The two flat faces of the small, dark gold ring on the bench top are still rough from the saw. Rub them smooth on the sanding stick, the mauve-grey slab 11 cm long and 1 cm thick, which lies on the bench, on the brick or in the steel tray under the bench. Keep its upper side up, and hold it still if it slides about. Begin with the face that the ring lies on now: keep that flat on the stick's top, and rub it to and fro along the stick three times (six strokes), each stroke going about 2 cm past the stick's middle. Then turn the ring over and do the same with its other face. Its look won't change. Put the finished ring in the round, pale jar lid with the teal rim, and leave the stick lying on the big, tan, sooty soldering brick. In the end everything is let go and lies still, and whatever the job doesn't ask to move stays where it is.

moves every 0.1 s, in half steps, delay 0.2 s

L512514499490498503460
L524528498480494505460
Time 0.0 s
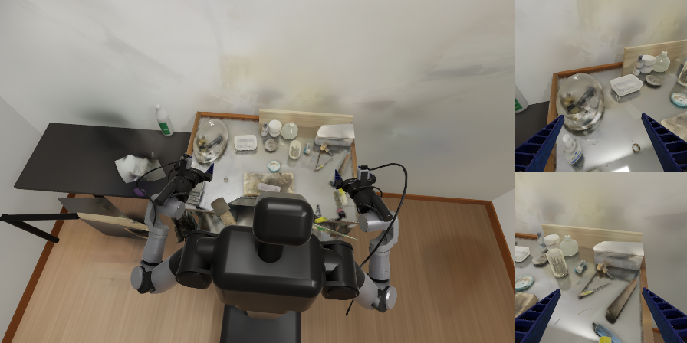C560 R601762407483526595599499517104e611773283 L443764417534526590594498465103e408771297

L542536499474494506460
L550546498468494506471
L534524499482498505483
L534526501484498505494
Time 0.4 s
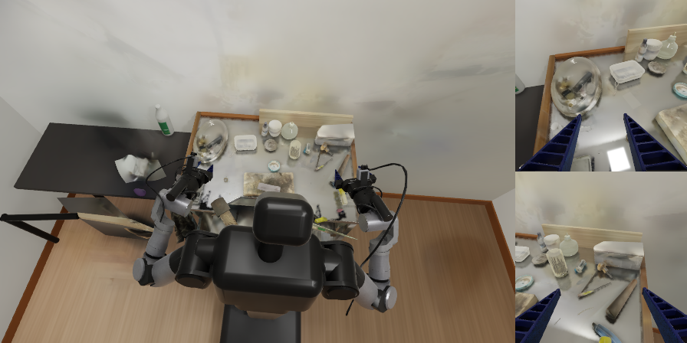C560 R601762407483526595599499517104e611773283 L448772417528543586596496471052e408771304

L538548499472492506500
L532528500482496505500
L528530500482496505500
L534552497470492506500
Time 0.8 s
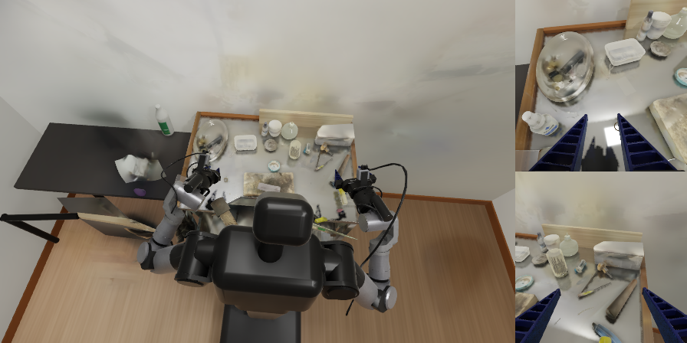C560 R601762407483526595599499517104e611773283 L455779417523557579597495475041e410771317

L526534502480496505500
L522534502482496505500
L520550499474492506500
L520538501480496503500
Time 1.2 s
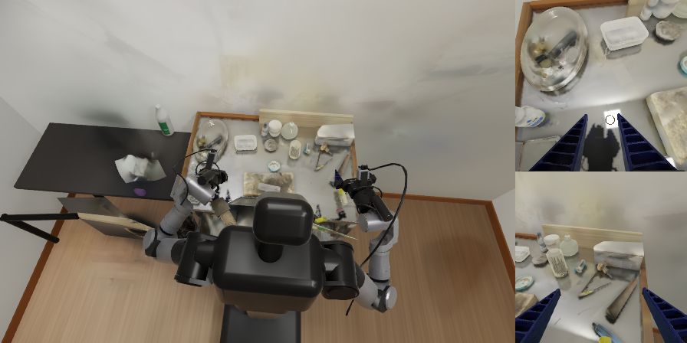C560 R601762407483526595599499517104e611773283 L460787416517569570598496480041e413770328

L510532501480496503500e501476540
L508534499476494506500e499468546
L504528502480494507500
L504524500480494505500
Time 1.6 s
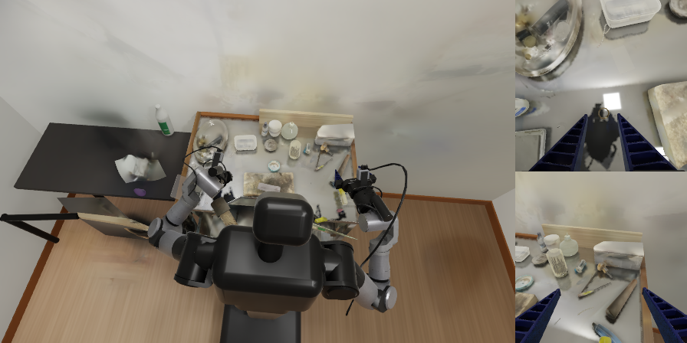C560 R601762407483526595599499517104e611773283 L464796416512581558599496485041e416768337

L504522498478494504500e505466542
L502516500480494503500e497458540
L496508502488496505500
L498510500486496505500
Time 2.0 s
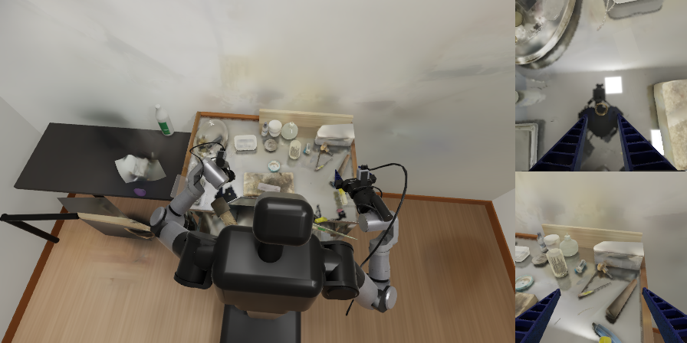C560 R601762407483526595599499517104e611773283 L465801415507589545599497490041e418763345

L498514500482496505500e506466532
L502510500486496503500e496460528
L496508502494498502500
L498512502
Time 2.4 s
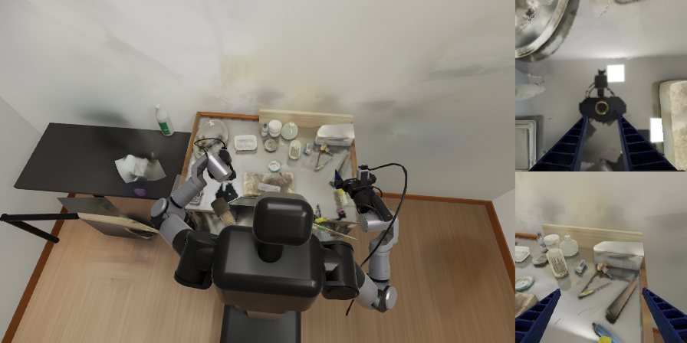C560 R601762407483526595599499517104e611773283 L465803415503594535600499492041e419757351

L498508500
L498504498e490486501
Le490486501
hold
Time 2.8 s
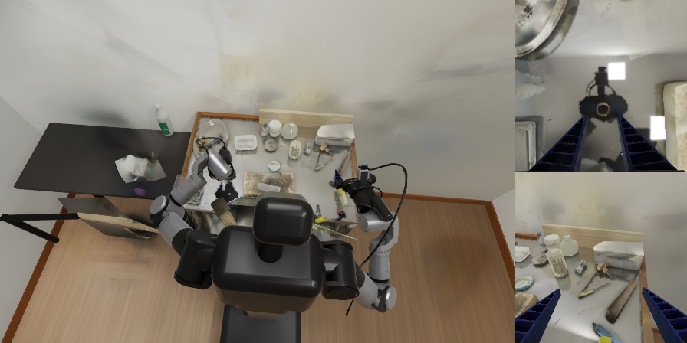C560 R601762407483526595599499517104e611773283 L464804415503594534600500493041e419755352

hold
hold
L502506502
L502510504
L502514504
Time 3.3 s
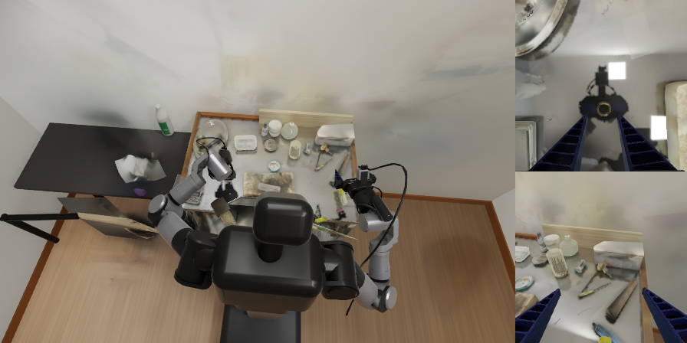C560 R601762407483526595599499517104e611773283 L464805416502594534600500493041e417754352

L500516502e488482503
L500514500e484476503
L496508500
L500508500
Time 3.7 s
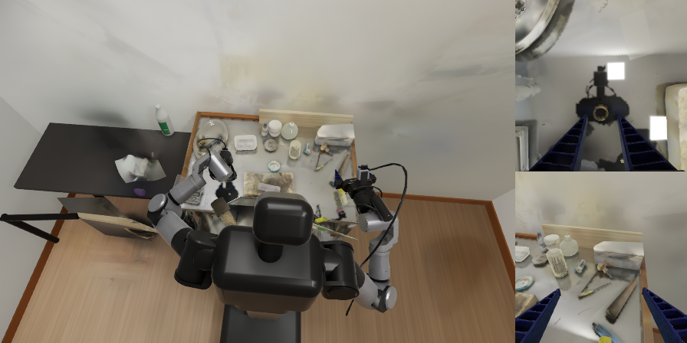C560 R601762407483526595599499517104e611773283 L465807416503594534600500493041e417753352

L498508500
L498508500
L498510498e490486501
L498510498e490484501
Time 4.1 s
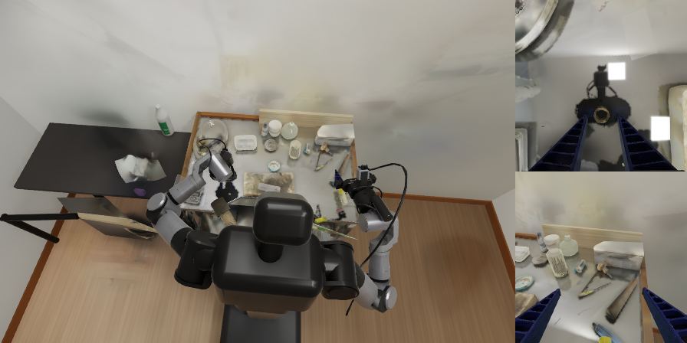C560 R601762407483526595599499517104e611773283 L465808416503594534600500493041e416752353

L496508500
L500500500
L500500500
hold
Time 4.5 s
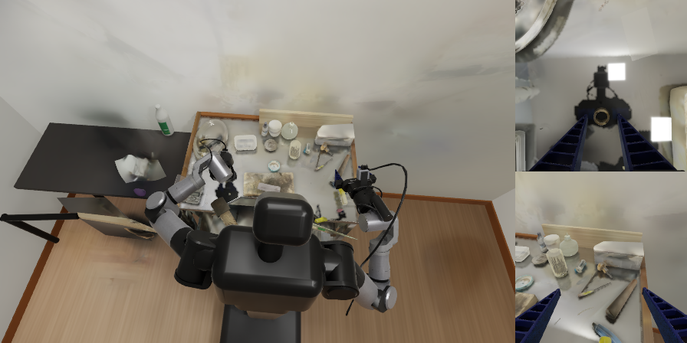C560 R601762407483526595599499517104e611773283 L465809417503594534600500493040e415750353

hold
hold
L498498496500500500494
L498494494502500500494
L498496496502500500493
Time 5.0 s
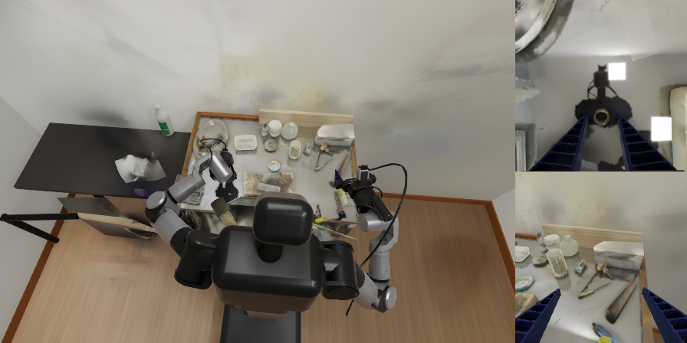C560 R601762407483526595599499517104e611773283 L465809417503594534600500493039e416749353

L498498500500500500495
L496498502500500500494
Le496490502
hold
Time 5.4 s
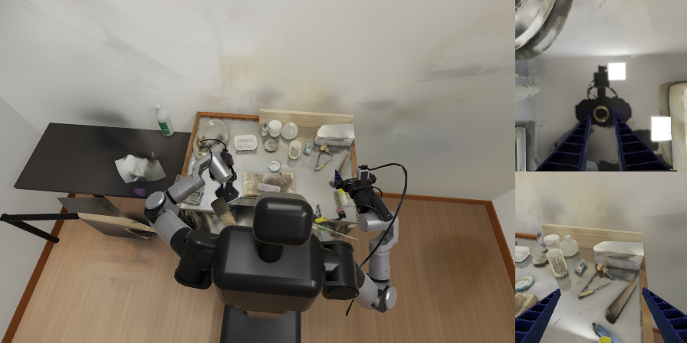C560 R601762407483526595599499517104e611773283 L465809416503594534600500492031e415749353

hold
hold
hold
hold
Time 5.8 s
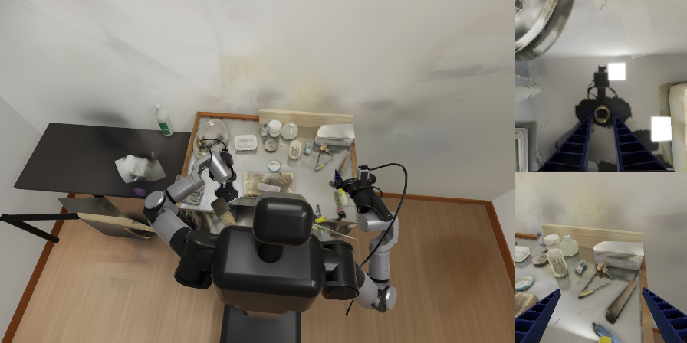C560 R601762407483526595599499517104e611773283 L465808416503594534600500492028e414748353

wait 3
L502500500500500500480
L500500500500500500480
L500500500500500500489
L500500500500500500489
L500500500500500500489
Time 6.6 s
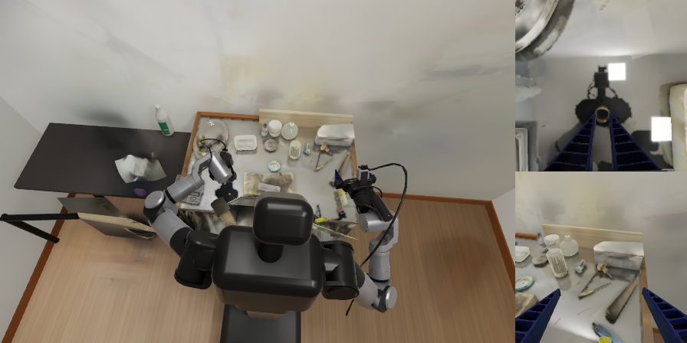C560 R601762407483526595599499517104e610773283 L465808416503594534600500492019e414748353

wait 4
R488500497500500500460 L500492500
R473502492500500500460 L500482500
R465502489494494506460 L502462502500504500490
R465504489491490511470 L504446502502510500490
R473500492491492511483 L516434501502510500490
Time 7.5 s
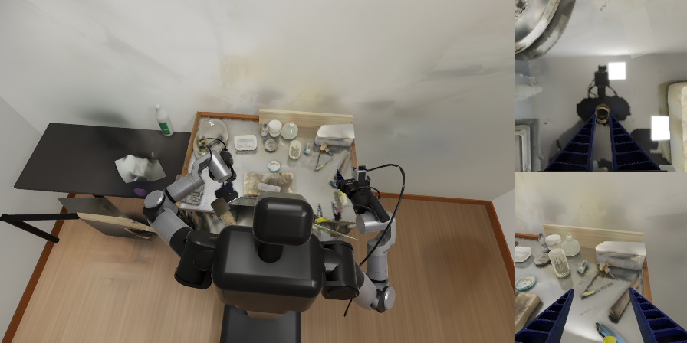C560 R598762405483527595598501518064e610773283 L465806415503594533600500492019e414747354

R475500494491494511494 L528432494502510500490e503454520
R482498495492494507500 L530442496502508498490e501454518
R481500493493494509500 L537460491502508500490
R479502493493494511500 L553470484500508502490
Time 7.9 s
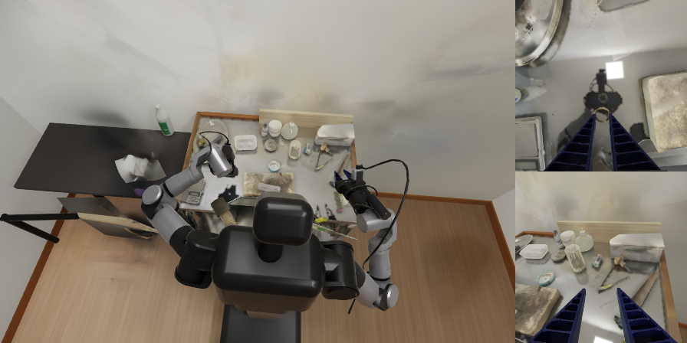C560 R592763404475531592597510523041e612772285 L469794415506594534599499485019e415740357

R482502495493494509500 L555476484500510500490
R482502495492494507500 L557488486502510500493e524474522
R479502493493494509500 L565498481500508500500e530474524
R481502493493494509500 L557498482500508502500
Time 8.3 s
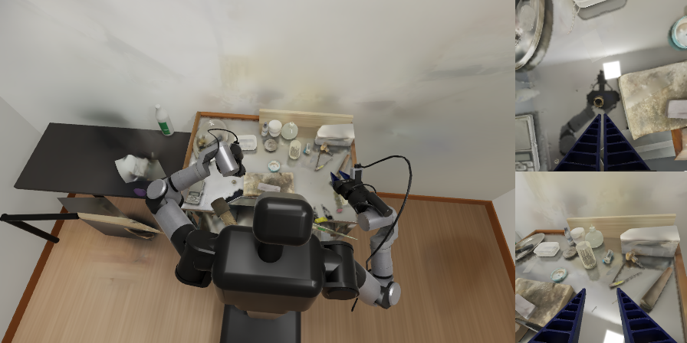C560 R587763402468534588595518527041e614770287 L479788412508594534598499479006e419737361

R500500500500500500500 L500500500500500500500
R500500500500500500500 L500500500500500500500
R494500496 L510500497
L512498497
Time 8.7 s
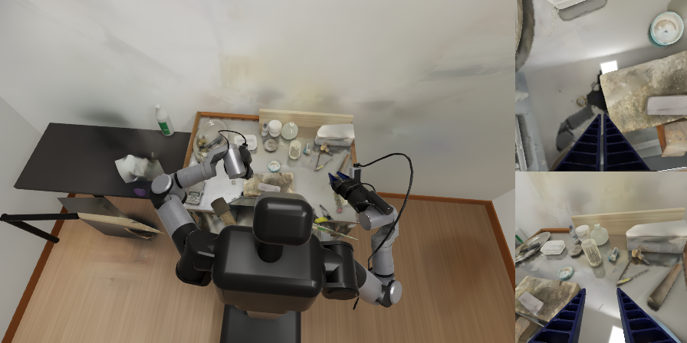C560 R585763402465536587593521528041e615770288 L486788410509594534597500476006e423734364

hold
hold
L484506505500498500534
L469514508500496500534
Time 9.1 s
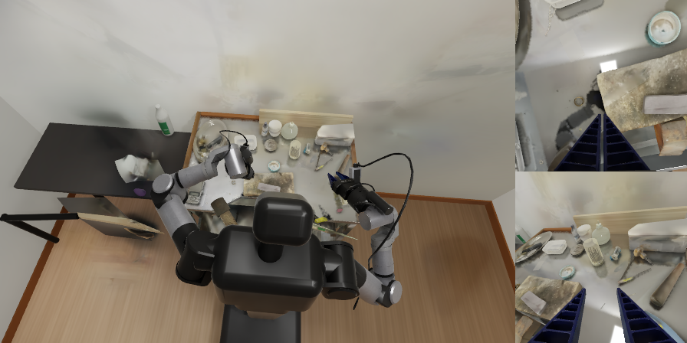C560 R584763401464536586593523529041e615770288 L487788409509594533597499476006e423734364

L465520509500496500520
L467520508e473488486
L471524508500498500500e475488486
L470530506500496502500
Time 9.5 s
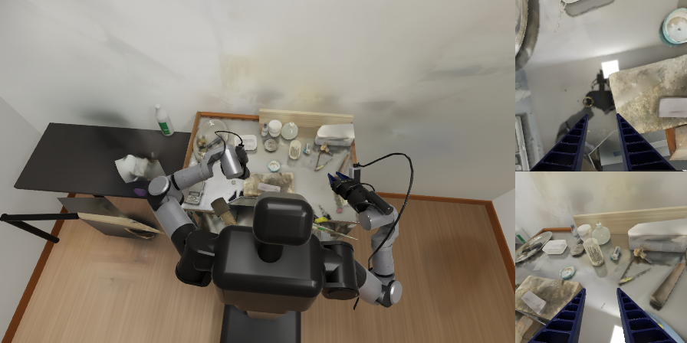C560 R584763401464536586593523529041e615770288 L481791411508594533598499478039e420735362

L476536504
L482534503500496502500
L488524503
L494520500
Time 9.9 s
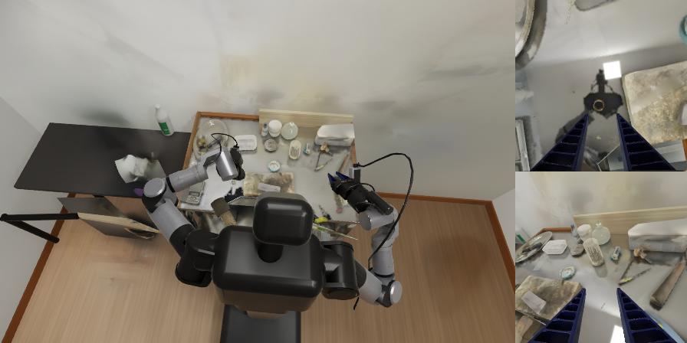C560 R584763401464536586593523529041e615770288 L476796412507594534598500480039e416734359

L496520500
L496520500498498500500
L500512500
L500510500
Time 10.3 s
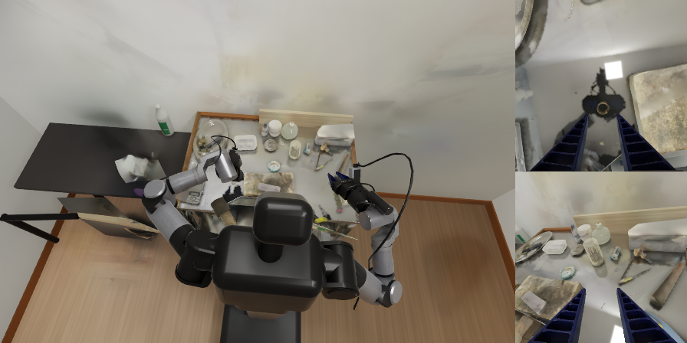C560 R584763401464536586593523529041e615770288 L474801413506594534598500482039e415736359

L500514500500498500500
L500514498
L500512498
L500512500
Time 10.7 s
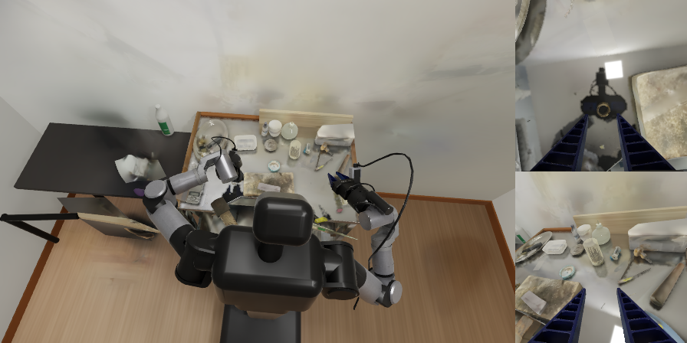C560 R584763401464536586593523529041e615770288 L474803413506594534599500483039e416737359

L500510500
L502504500
L502502500
hold
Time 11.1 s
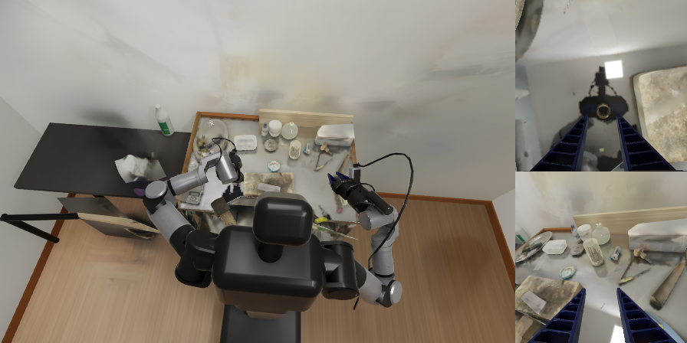C560 R584763401464536586593523529041e615770288 L474804413506594533599500483039e416738358

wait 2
L500506500
L498512500
L498514498
L500514498
L500512500
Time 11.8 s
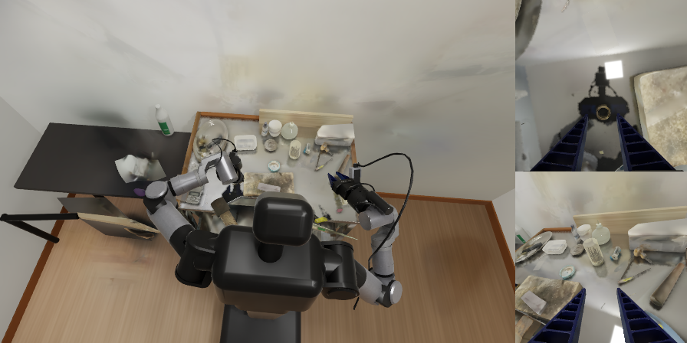C560 R584763401464536586593523529041e615770288 L474806413506594534599500483039e416738358

L500510500
L500508500
L500508498
L500508500
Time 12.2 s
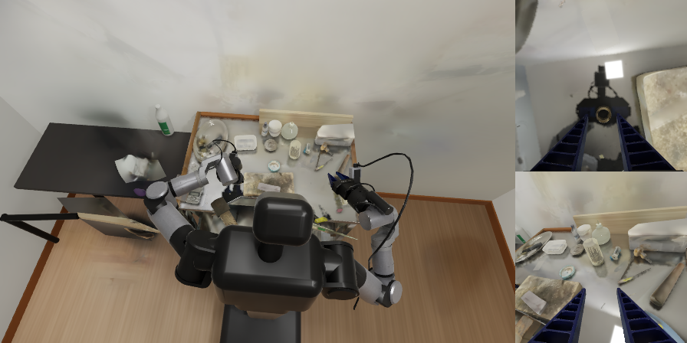C560 R584763401464536586593523529041e615770288 L474808413506594534599500483039e416739358

L500508500
L500508500
L500500500
L500500500
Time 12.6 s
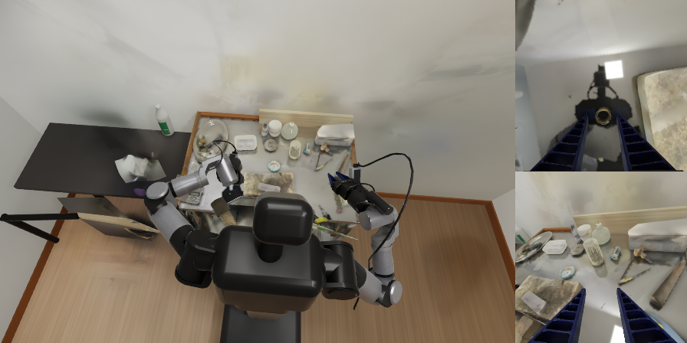C560 R584763401464536586593523529041e615770288 L474809413506594534599500483039e416740358

hold
hold
hold
hold
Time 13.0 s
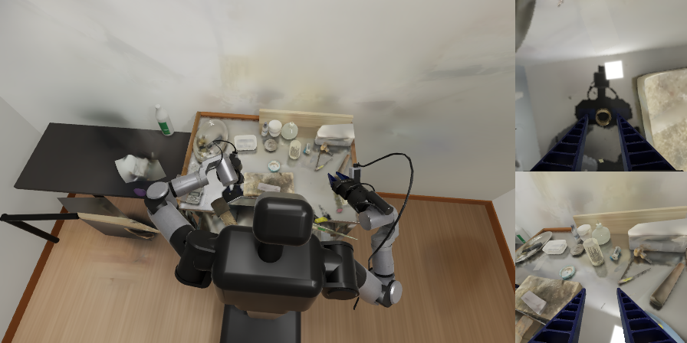C560 R584763401464536586593523529041e615770288 L474809413506594534599500483039e416740358

L500498496500500500495
L502494494500500500495
L502496496500498500493
L500498500500498498495
L500496502502500498494
hold
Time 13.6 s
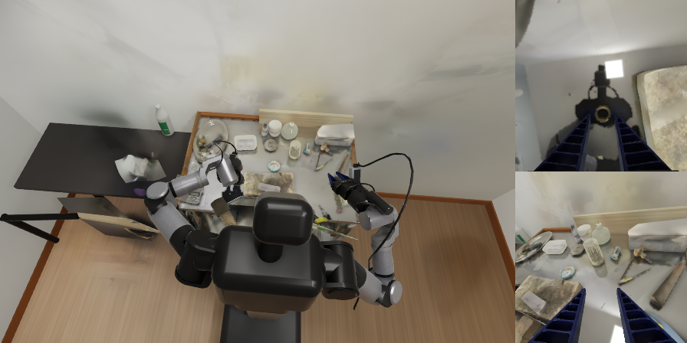C560 R584763401464536586593523529041e615770288 L474809412505594533599500484032e416740358

hold
hold
hold
hold
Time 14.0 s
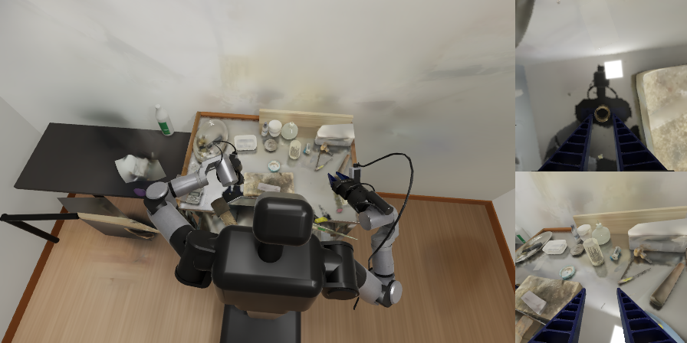C560 R584763401464536586593523529041e615770288 L474809412506594534599500483028e416740358

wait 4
L500500500500500500480
L500500500500500500480
L500500500500500500489
L500500500500500500489
L500500500500500500489
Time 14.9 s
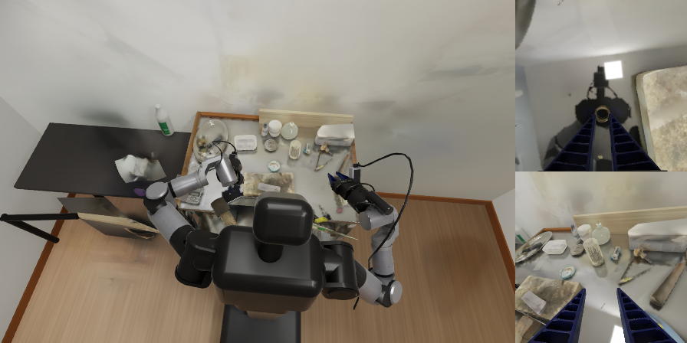C560 R584763401464536586593523529041e615770288 L474808412506594534599500484019e416740358

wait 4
L500500500500500500514
L500500500500500500508
hold
hold
hold
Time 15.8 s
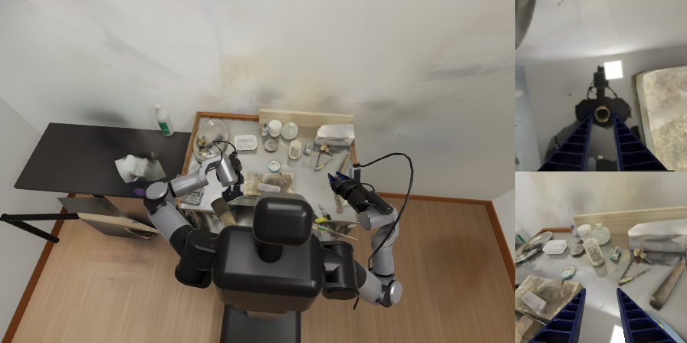C560 R584763401464536586593523529041e615770288 L474808412506594534599500484028e416740358

hold
hold
L500502500
L502502502
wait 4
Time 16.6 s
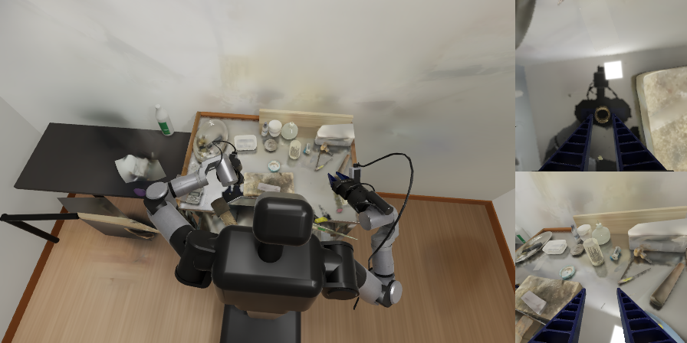C560 R584763401464536586593523529041e615770288 L475809412506594534599500484027e416740358

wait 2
L500502500500500500481
L498502500500500500481
L500502498498500500489
L500500498498500502489
L500500498500500500489
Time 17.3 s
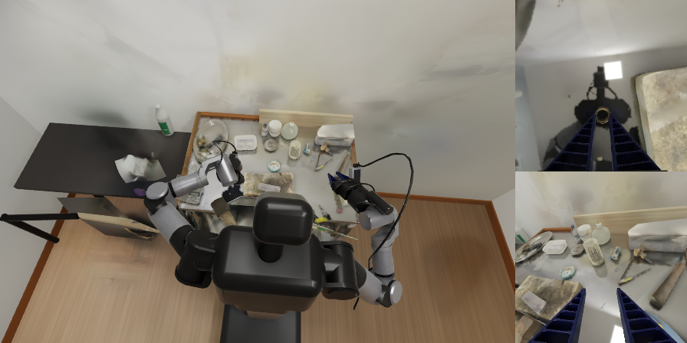C560 R584763401464536586593523529041e615770288 L475809413506594534599499484019e416740358

hold
hold
hold
hold
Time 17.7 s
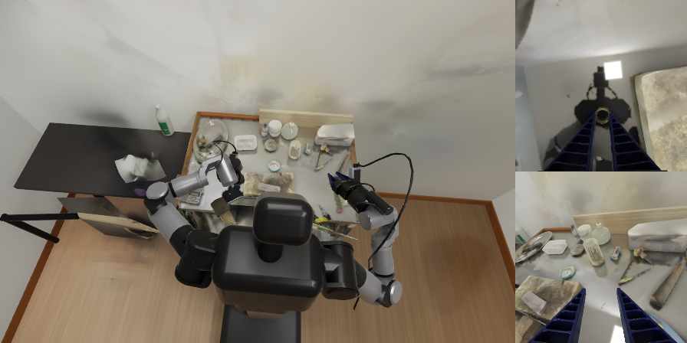C560 R584763401464536586593523529041e615770288 L475809413506594534599499483019e416740358

R492500503 L498492500
R486502505 L498482500
R480502505494500504500 L502460502500504500490
R478502506489500511500 L506444504502510500490
R482500505491500511500 L518434503502510500490
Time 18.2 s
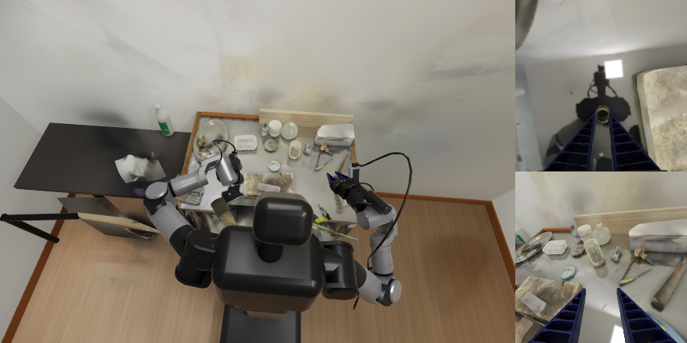C560 R583763402464537586593524528041e615770289 L474807412506594533599500483019e416739358

R486502503491500509500 L530432496502508500490
R488504503492500507500 L532440498504508498490
R488502505493500509500 L544456493502508498490
R486504505491500509500 L559466486500510500490
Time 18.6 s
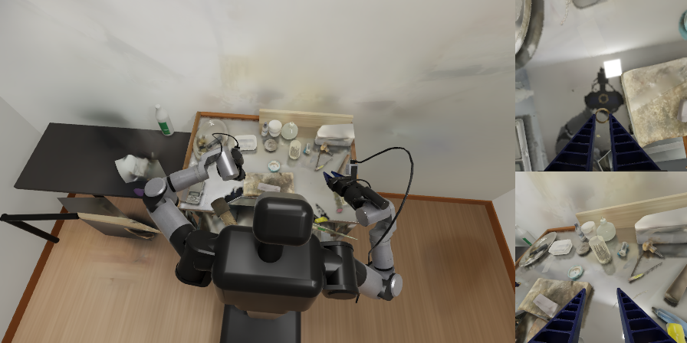C560 R579763403462540584591532526041e616769293 L477794411507594533597500478019e417734360

R488502503492500507500 L557472488502508498490
R488502503492500507500 L557488486502508498490
R488504505491500509500 L565498481500508500490e542488525
R488502503493500509500 L561500483500508500490e542482523
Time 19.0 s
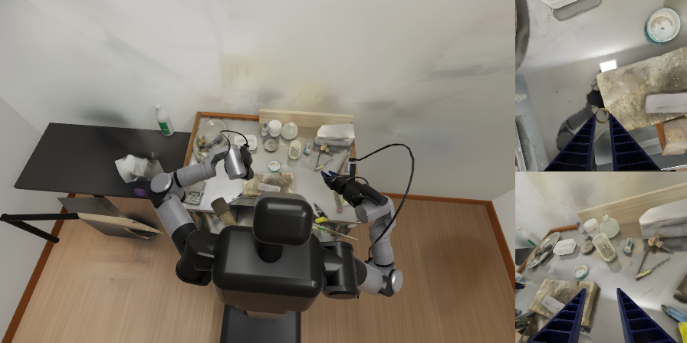C560 R577763403460542581589539524041e617768297 L488788409510594533596499473019e423732365

R486502503491500509500 L559502488502510500490
R484504505489500511500 L561508485500510500490
R490502505492500507500 L541506489500506500490
R490504503492500507500 L530508494502506500490
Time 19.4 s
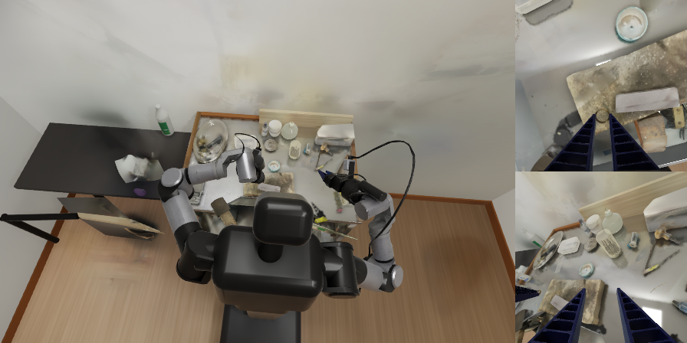C560 R574764404457545578586547521041e618767300 L501789405512594532594499467019e431731369

R486502503491500509500 L532512494502508500490e521490508
R490502503492500507500 L527510492500506500490e517484507
R488502505493500509500 L518510497500506502490
R486504505491500511500 L518512497500508500490
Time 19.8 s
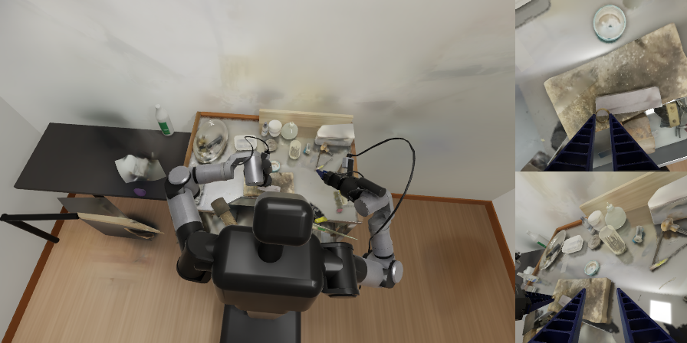C560 R571764405455547576583552518041e618766304 L508791403514594532593499463019e437731370

R490504503492500507500 L514510497500508500490
R490504503492500507500 L508510499500508500490
R486502503491500509500 L506512500500508500490
R488502503491500509500 L504512500500506500490
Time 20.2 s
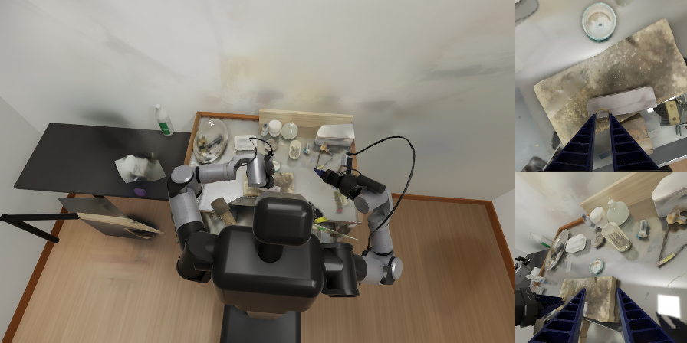C560 R569764405452548573580558515041e618766307 L511793402515594531591500458019e439731371

R488502503492500507500 L504510500
R488504505491500509500 L502510500
R488502505493500509500 L502508500
R494502502 L502504500
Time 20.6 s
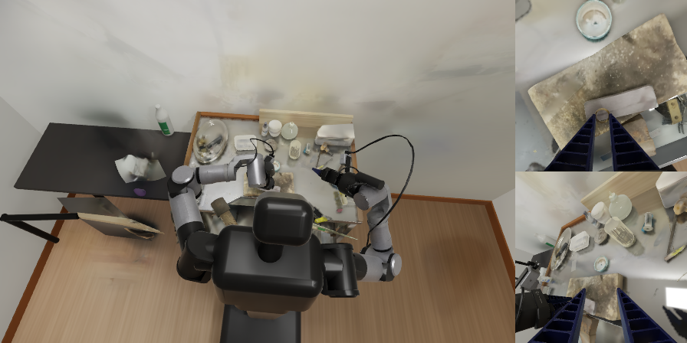C560 R566764406449549570576564511041e618765309 L511795402516594530589500455019e439732371

hold
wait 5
L500504500
L502506502
L502508502
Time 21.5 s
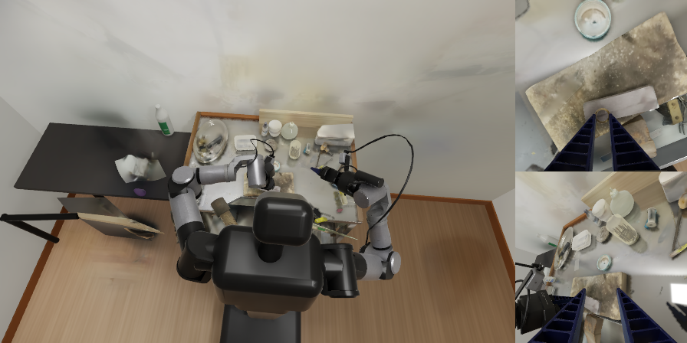C560 R565764406448549569574566509041e618765311 L511796402516594530589500455019e439732371

L502508502
L500508500
L500506500
L500506500
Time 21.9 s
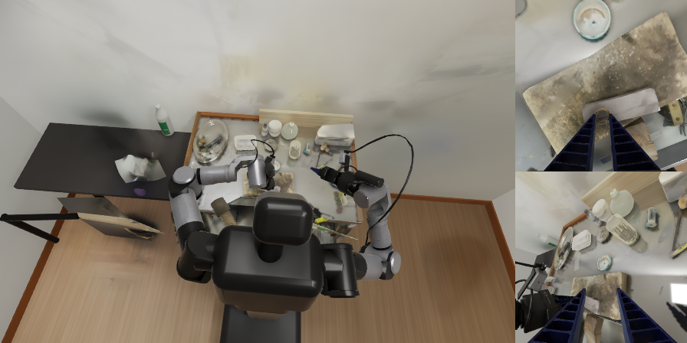C560 R565764406448549569574566509041e618765311 L512798403516594530589500455019e439733371

L500506498
L500506498
L500506500
L500508498
